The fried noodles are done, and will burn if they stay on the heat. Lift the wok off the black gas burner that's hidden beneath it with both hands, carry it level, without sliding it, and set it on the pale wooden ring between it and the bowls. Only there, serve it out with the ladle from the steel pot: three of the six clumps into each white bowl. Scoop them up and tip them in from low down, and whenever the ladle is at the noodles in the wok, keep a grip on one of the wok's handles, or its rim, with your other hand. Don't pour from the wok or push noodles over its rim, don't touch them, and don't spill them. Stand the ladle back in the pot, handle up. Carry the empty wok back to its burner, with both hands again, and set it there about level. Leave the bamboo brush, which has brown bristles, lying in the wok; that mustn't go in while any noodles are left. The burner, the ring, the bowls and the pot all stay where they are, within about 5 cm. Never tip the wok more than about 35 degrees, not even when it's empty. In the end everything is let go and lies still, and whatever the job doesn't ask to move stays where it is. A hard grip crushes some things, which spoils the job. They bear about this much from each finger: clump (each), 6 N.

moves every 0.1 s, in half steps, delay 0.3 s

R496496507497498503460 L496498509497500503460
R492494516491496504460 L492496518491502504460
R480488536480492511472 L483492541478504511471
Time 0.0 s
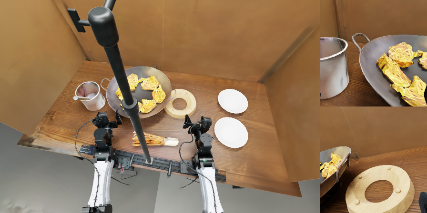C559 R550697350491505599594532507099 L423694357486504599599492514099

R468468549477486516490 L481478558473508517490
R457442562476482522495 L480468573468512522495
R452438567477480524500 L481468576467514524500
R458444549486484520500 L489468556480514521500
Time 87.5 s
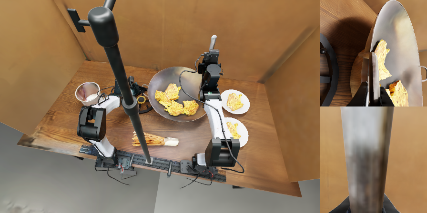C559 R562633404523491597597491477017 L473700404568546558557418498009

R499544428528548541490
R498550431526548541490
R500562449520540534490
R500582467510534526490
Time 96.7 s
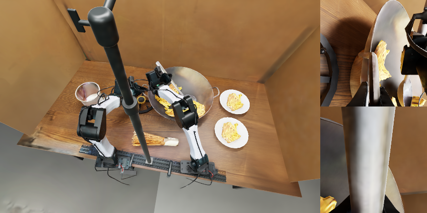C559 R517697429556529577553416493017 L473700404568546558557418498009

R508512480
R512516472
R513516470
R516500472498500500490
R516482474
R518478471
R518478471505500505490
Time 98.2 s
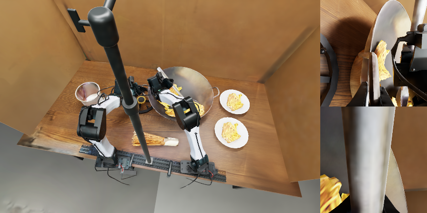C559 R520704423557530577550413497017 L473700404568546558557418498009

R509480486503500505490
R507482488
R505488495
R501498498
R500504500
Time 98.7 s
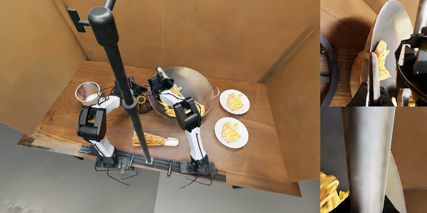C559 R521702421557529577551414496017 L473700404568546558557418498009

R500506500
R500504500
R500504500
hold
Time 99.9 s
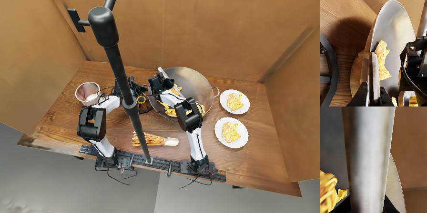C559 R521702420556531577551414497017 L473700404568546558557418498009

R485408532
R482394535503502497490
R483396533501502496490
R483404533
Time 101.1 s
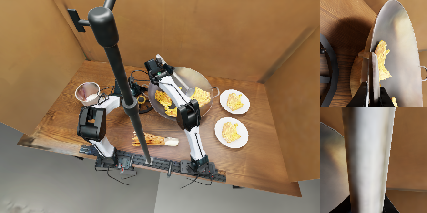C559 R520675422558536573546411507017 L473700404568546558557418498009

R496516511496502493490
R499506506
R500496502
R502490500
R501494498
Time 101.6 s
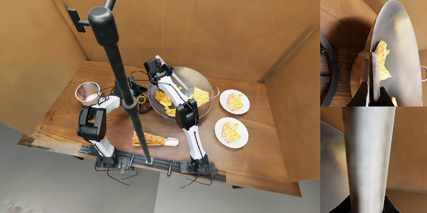C559 R519678424559536573545411508017 L473700404568546558557418498009

hold
hold
hold
hold
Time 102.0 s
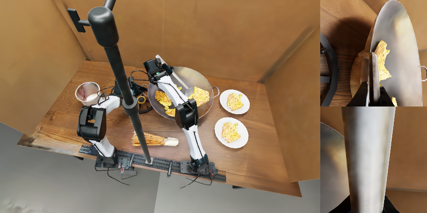C559 R519677424560535572543410507017 L473700404568546558557418498009

hold
R510504491500496502490
R523508484
R549514464499492502490
R568498449501488504490
R575482445501488506490
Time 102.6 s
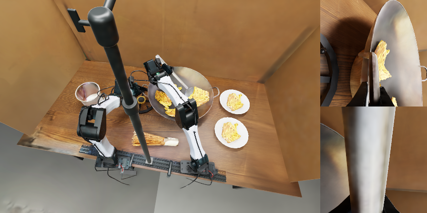C559 R519679425559534573543410507017 L473700404568546558557418498009

R586480445501488504490
R582494446499488504490
R579512444497484505490
R555512462495486503490
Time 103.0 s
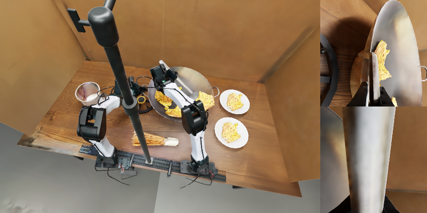C559 R527681418556533576544410507017 L473700404568546558557418498009

R552512461497484505490
R554512458500484508490
R568516447500482508490
R550508461501486506490
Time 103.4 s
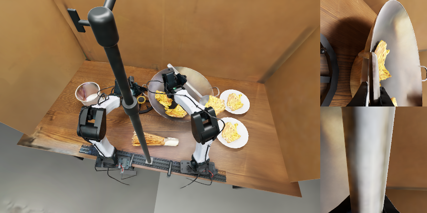C559 R539682411553533578544411508017 L473700404568546558557418498009

R547510462504484509490
R548516458507482513490
R562524448508482515490
R545516463505484511490
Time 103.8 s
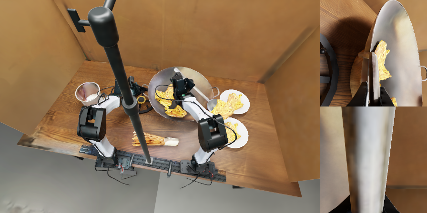C559 R549684405550533580546411508017 L473700404568546558557418498009

R537514465508482515490
R538516460513480520490
R541518457515480521490
R538510460519482528490
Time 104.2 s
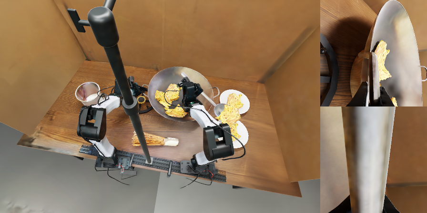C559 R559687398546533583549413507017 L473700404568546558557418498009

R529502466522482534490
R523486468529482543490
R520472471532484548490
R516458472535484551490
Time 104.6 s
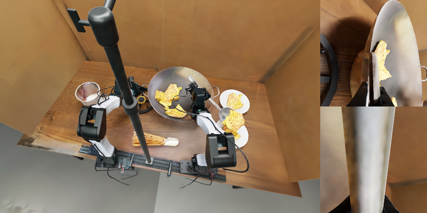C559 R568689392541530586556418502017 L473700404568546558557418498009

R514448472537484553490
R517444469538484555490
R521444466538484555490
R524444463536482555490
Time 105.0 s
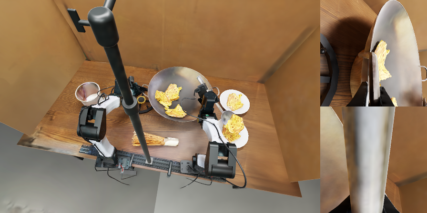C559 R577685387536526590570429492017 L473700404568546558557418498009

R524446461536480555490
R523446460538480557490
R523442460538478557490
R516440463540478554490
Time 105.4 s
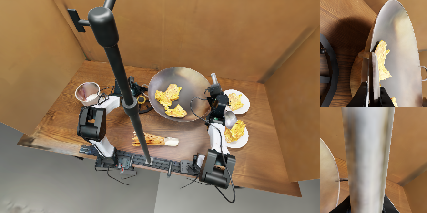C559 R587676381534517592583448479017 L473700404568546558557418498009

R511434469539476552490
R486420483537476545490
R470408495533476537490
R450382514528474524490
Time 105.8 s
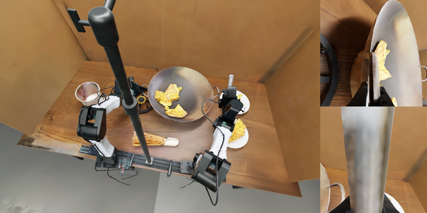C559 R598670374533512594592472471017 L473700404568546558557418498009

R444368524524474513490
R430366543516468496490
R420374560509462486490
R415394576501460479490
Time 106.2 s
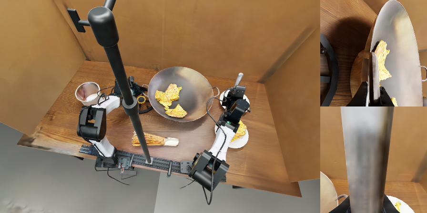C559 R598663374529509595595488472017 L473700404568546558557418498009

R414410580495458472490
R416416578495458470490
R419412573499460469490
R430420553505464476490
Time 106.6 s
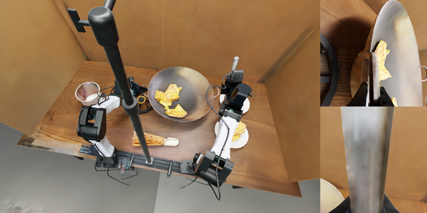C559 R589647385516510598597480486017 L473700404568546558557418498009

R441432537506470482490
R457454516506476492490
R465464506508480498490
R469472499509482502490
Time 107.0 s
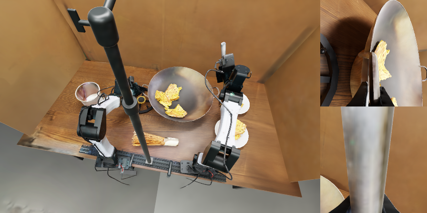C559 R580639397504516599594465502017 L473700404568546558557418498009

R470472497510484506490
R470472497510484506490
R470472497510484506490
R473472498510484506490
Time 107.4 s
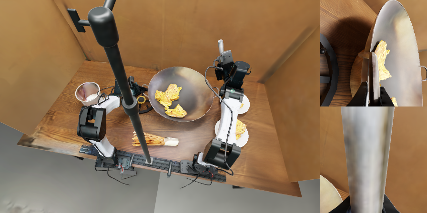C559 R579637398503517598592460505017 L473700404568546558557418498009

R477476497508488506490
R483484496506492507490
R489490496503496503490
R495494497
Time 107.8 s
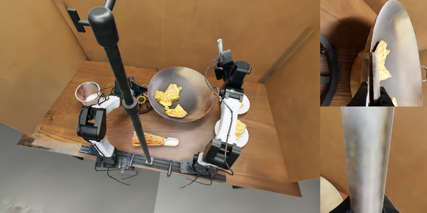C559 R577635399498515599592461508017 L473700404568546558557418498009

R499496496
R501496496
R501496496
R501496496
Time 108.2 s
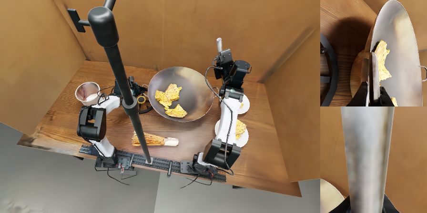C559 R575634399495514599592463510017 L473700404568546558557418498009

R501496498
R501496498
R501496498
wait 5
R493500504501502506490
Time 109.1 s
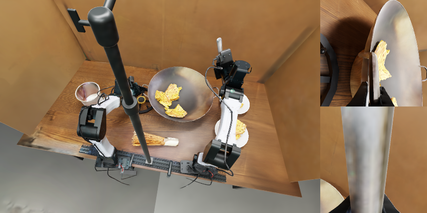C559 R575634398495513599592463510017 L473700404568546558557418498009

R485502508505502511490
R467504518509506522490
R457512525510510535490
R448536531507514546490
R451552536504518552490
R456558539505520556490
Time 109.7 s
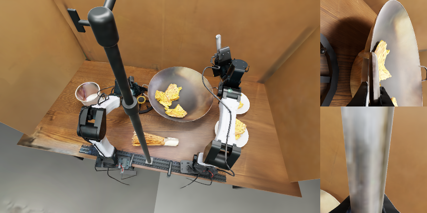C559 R570628400494505600594465507017 L473700404568546558557418498009

R461558542505522556490
R463568544503524557490
R464582550499524558490
R463594550497522558490
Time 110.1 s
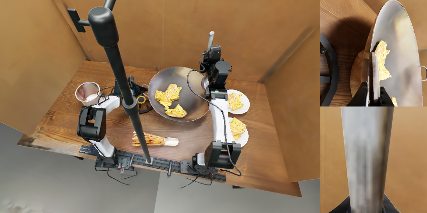C559 R557626403496491600599486502017 L473700404568546558557418498009

R462596546499522556490
R459594543501522555490
R456592541501522555490
R460598538500522551490
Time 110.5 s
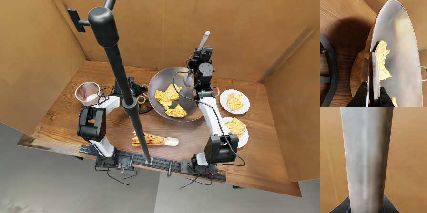C559 R546627408505481598599512497017 L473700404568546558557418498009

R465602535499520548490
R482608527499518537490
R494614520496514528490
R506626515492510516490
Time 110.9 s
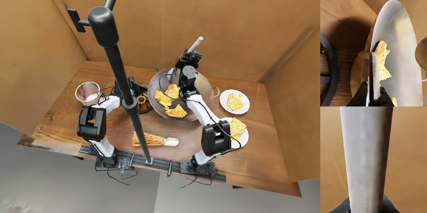C559 R535632412517476596593537493017 L473700404568546558557418498009

R506638515486508510490
R501638514484504504490
R499632513484502504490
R491614514483500496490
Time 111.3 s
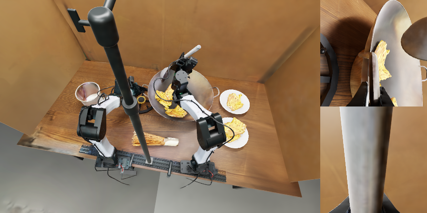C559 R533640413526473593587549490017 L473700404568546558557418498009

R487598515479500491490
R482582519475500479490
R478576520470500468490
R481576523466500459490
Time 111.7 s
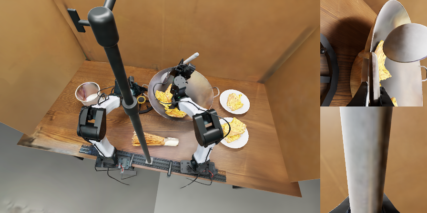C559 R533652415528476593586549487017 L473700404568546558557418498009

R481572523465500455490
R481564523466498453490
R483556523466498453490
R483550523468496452490
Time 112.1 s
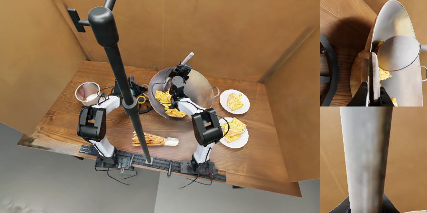C559 R532658416526484595592534480017 L473700404568546558557418498009

R486550520470496452490
R490552519470498452490
R492556518468498450490
R496558519467498448490
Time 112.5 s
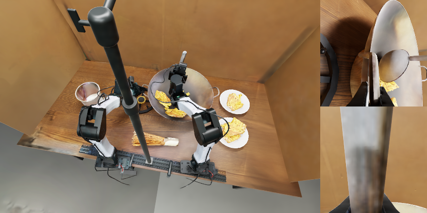C559 R530663418524494597597509476017 L473700404568546558557418498009

R498560519465498449490
R500564525462496451490
R503566528458494454490
R503568530459494456490
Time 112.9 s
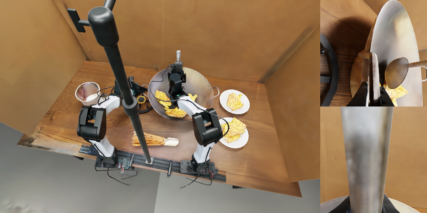C559 R529667419523503597596484478017 L473700404568546558557418498009

R503570530459494456490
R505576528462496453490
R506580523464498451490
R502588518467500446490
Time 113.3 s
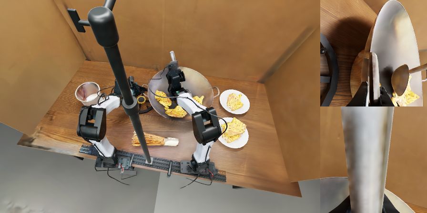C559 R527673422521518596591462487017 L473700404568546558557418498009

R499590515471502445490
R504582509476504450490
R503574505479504456490
R505562503482504459490
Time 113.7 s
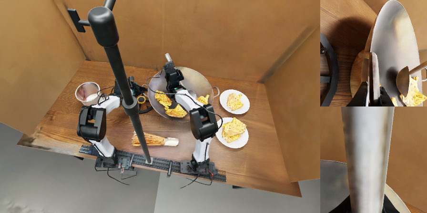C559 R526680425522527594583444496017 L473700404568546558557418498009

R507556503485506462490
R507556503485506464490
R507554503486506468490
R509548502487506472490
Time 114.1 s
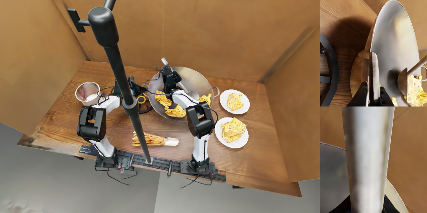C559 R524687426526529592574432501017 L473700404568546558557418498009

R509546502487506472490
R509546502487506472490
R509548502487506472490
R510548500486506477490
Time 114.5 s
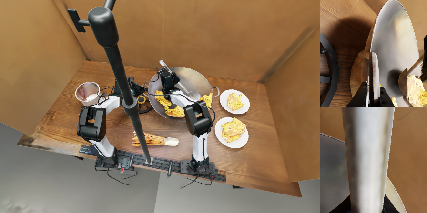C559 R523690426528529592568427502017 L473700404568546558557418498009

R512542499487506478490
R512538499489506480490
R512538499490504482490
R512540499488504482490
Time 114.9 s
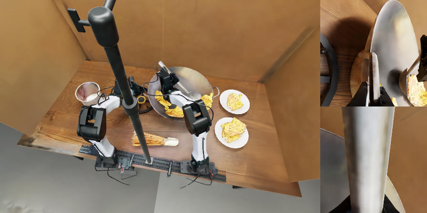C559 R522692427530528591565424503017 L473700404568546558557418498009

R512540499488504482490
R512536499490504486490
R510524498493504489490
R507510496497502495490
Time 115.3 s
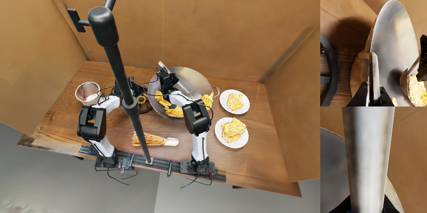C559 R522693427531529591563422503017 L473700404568546558557418498009

R505504497
R503504497
R501504498
R501504498
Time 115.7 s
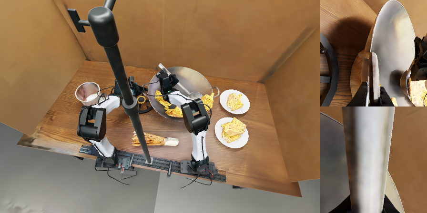C559 R523696427534530589559419505017 L473700404568546558557418498009

R501504498
R501504498
R501504498
R501504498
R501504498
R501504498
R501504498
R496506499498500499490
R492506500
R479504505499500496490
R465504508499500494490
R453504511498500490490
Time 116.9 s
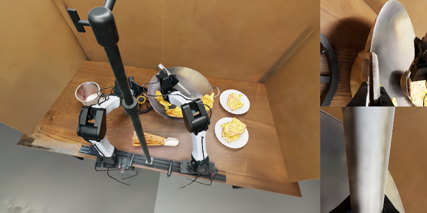C559 R523697427534530589558419505017 L473700404568546558557418498009

R448496516502500491490
R457484516504502493490
R468478512507502494490
R483478508505502497490
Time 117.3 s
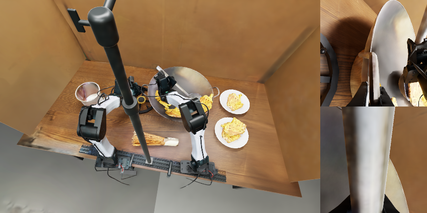C559 R519701426534532588555417509017 L473700404568546558557418498009

R493482504505502497490
R504486501506502499490
R513490495
R515494492
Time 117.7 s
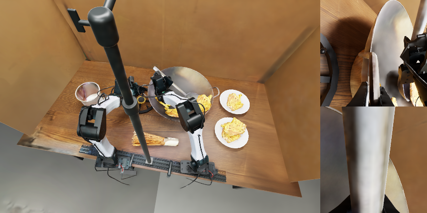C559 R515701426535532588553416509017 L473700404568546558557418498009

R520498489
R519482492503500497490
R521476493
R523470494
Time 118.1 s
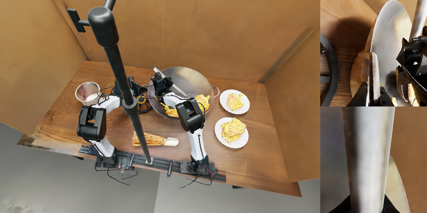C559 R516703426535531588552415509017 L473700404568546558557418498009

R524466496506502501490
R526470496505502503490
R528472495505502503490
R526472498505502503490
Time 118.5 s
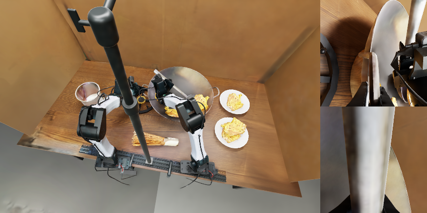C559 R517705424535531588550414510017 L473700404568546558557418498009

R525474500505502503490
R521476501505502503490
R519476502505502503490
R519476502505502505490
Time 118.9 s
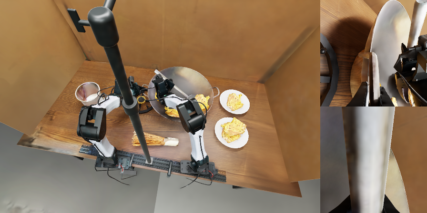C559 R518704423535531588550414510017 L473700404568546558557418498009

R519476502505502505490
R517478502505502505490
R509486502
R500494500
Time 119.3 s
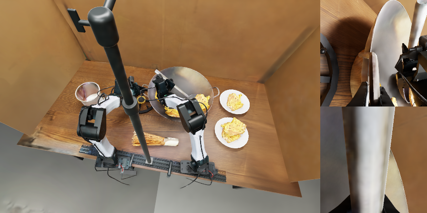C559 R519703423535530588550414510017 L473700404568546558557418498009

R494498499
R494500499
R494500499
R494500499
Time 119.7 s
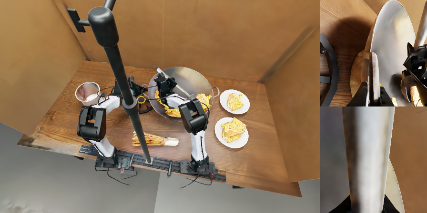C559 R521701424536529589551414508017 L473700404568546558557418498009

R496500499
R496500499
R496500499
R496500499
R496500499
hold
R500500500500500498490
R504500499499500494490
R505500497495500487490
R507498496491500480490
R502484500488500474490
R497466503487500470490
R490420511494502475490
R480374519504502481490
R476352520509502486490
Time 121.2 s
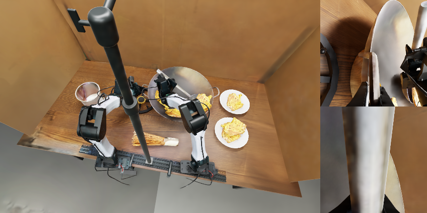C559 R522703422537533587547413513017 L473700404568546558557418498009

R477346514509502488490
R486368510510502489490
R491390506510504489490
R497424503508504490490
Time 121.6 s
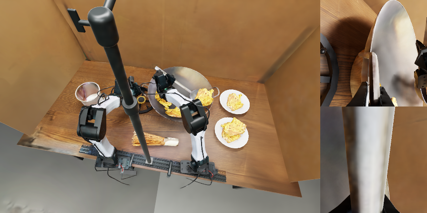C559 R519693424538535586541411518017 L473700404568546558557418498009

R497446503505504488490
R498458500505502488490
R498460500505502488490
R496460501505502488490
